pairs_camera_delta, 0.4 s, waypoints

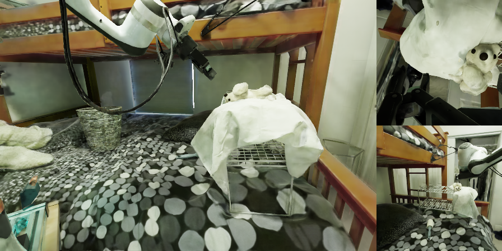R 90 -169 653, 70 71 5, 6 -13 99, 84. Camera 514, -4 -96 -29

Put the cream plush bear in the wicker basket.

position x=+29 y=-14 z=+42 rotation rx=+6.5 ry=+0.7 rz=-5.5
